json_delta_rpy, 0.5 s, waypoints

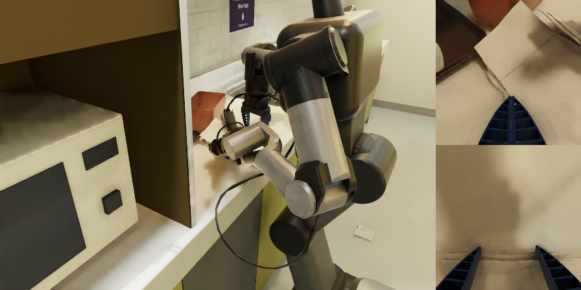R 271 -145 13, 0 -5 -100, -97 26 -1, 71. L 301 49 15, 65 -54 -53, -65 -76 -2, 0. Camera -229 878 554, 48 -74 -47, -84 -55 0

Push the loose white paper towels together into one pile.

{"right": {"position": {"x": 1.0, "y": -2.8, "z": -0.1}, "rotation": {"roll": 0.1, "pitch": 0.2, "yaw": 3.8}, "grip": 0.68}, "left": {"position": {"x": 0.7, "y": -0.6, "z": -0.2}, "rotation": {"roll": 0.1, "pitch": 0.7, "yaw": -0.3}}}
